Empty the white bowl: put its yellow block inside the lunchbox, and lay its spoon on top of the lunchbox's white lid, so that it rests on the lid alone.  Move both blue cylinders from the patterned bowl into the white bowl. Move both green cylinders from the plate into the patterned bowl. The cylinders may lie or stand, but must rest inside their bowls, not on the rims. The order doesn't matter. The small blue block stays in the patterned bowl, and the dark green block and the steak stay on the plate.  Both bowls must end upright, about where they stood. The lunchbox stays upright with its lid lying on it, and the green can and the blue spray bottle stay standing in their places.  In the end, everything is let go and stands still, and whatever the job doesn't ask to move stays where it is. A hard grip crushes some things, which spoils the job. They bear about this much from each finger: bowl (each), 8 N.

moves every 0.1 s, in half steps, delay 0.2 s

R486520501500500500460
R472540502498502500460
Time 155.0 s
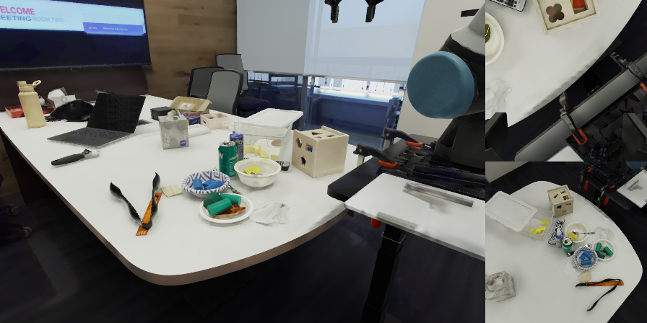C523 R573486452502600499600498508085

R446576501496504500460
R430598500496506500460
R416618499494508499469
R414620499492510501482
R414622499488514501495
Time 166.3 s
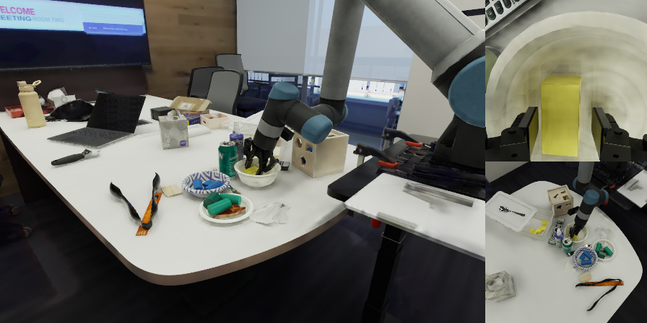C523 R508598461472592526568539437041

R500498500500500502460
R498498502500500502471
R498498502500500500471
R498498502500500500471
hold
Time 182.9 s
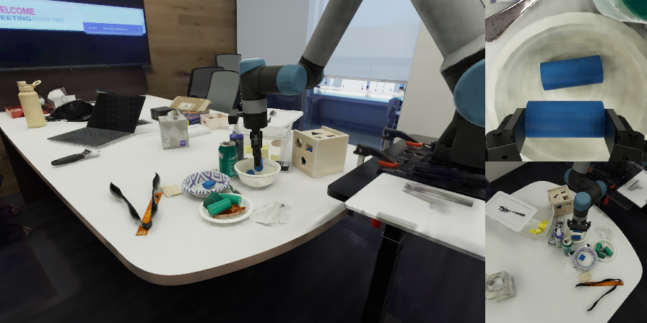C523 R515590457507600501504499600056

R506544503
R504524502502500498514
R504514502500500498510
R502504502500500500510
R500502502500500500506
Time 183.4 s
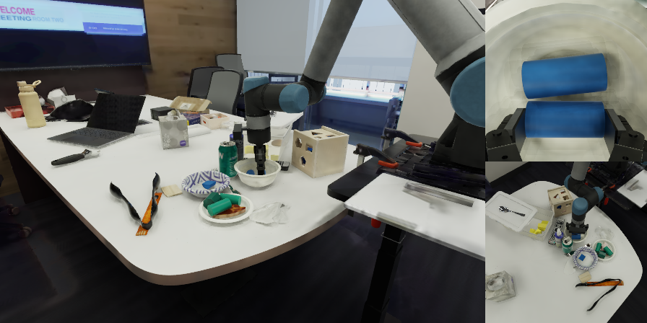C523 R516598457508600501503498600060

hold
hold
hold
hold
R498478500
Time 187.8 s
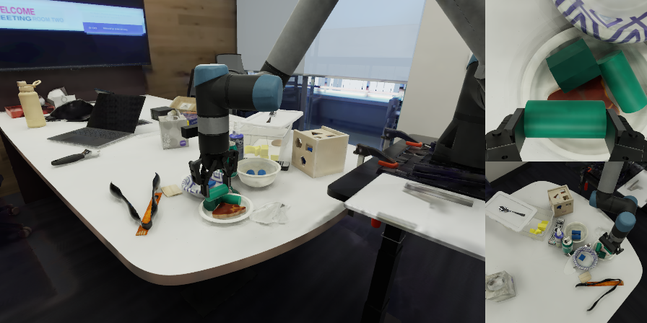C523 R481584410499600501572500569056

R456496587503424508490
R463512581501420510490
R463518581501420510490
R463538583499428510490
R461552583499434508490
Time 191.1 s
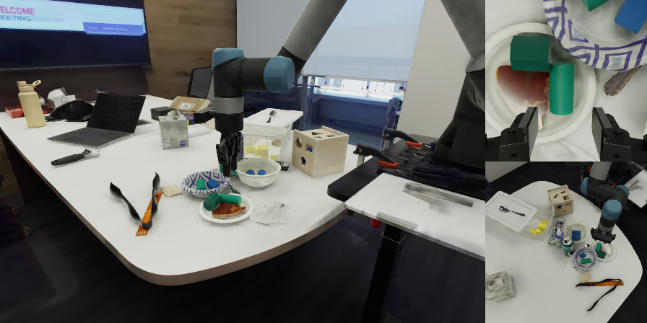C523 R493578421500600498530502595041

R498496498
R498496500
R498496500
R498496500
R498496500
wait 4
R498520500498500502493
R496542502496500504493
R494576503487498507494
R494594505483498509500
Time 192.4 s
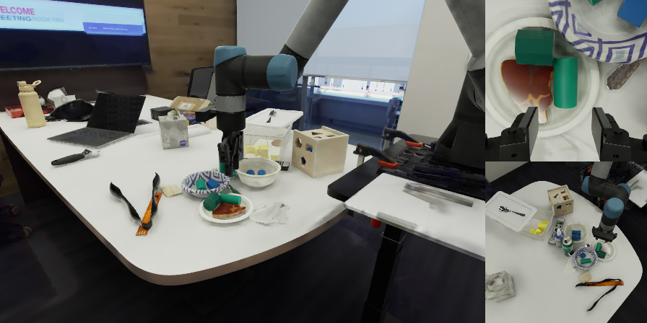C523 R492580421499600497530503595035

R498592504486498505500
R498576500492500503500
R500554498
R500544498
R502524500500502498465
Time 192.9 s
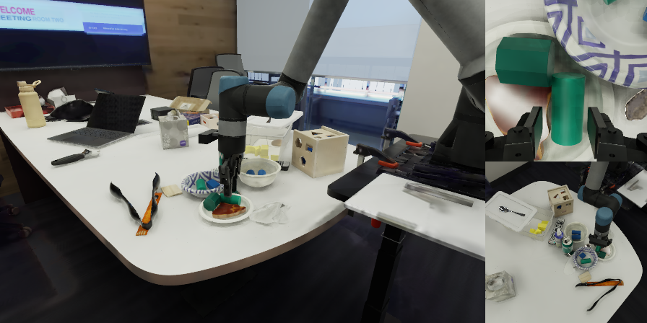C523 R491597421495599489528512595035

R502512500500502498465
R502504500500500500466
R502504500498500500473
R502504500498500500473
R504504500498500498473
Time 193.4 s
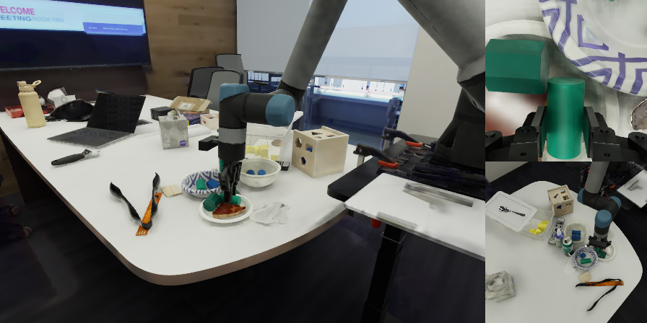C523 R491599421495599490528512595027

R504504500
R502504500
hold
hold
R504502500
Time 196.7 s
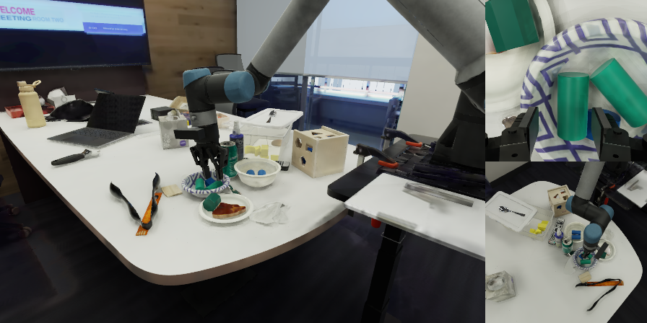C523 R477587438509599495417511555041

R494402503509500515540
R496422502505500508532
R498458500502500502521
R498480500502500502509
R498494500
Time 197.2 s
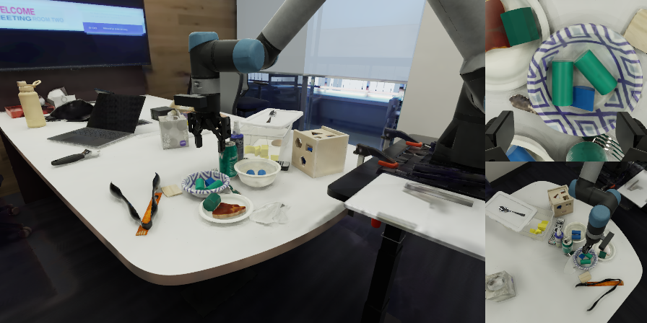C523 R476568439500600500417501555085

R498494500
R500494498
R500494498
R500496498
hold
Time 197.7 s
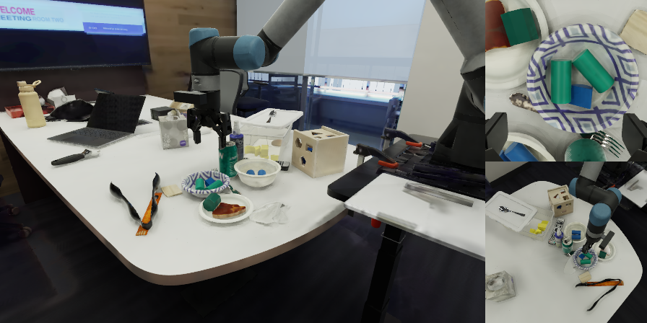C523 R476567439500600500417500555085

hold
hold
hold
hold
hold
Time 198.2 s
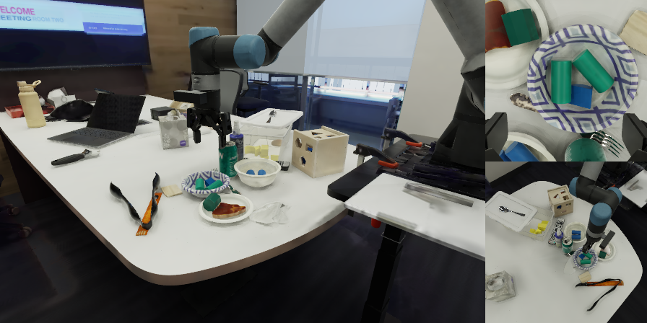C523 R476567439500600500417500555085

hold
hold
hold
hold
hold
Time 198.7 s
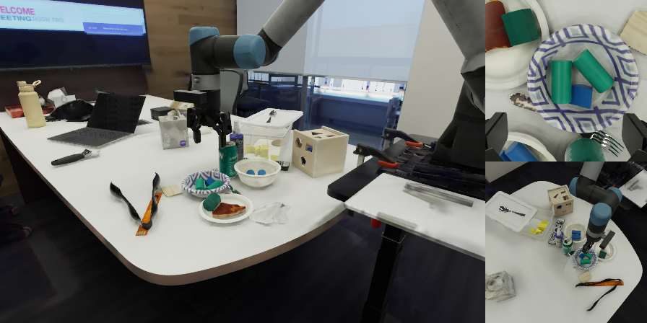C523 R476567439500600500417500555085

hold
hold
hold
hold
hold
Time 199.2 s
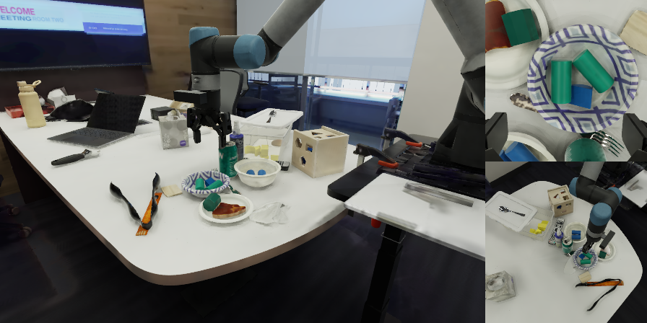C523 R476567439500600500417500555085

done
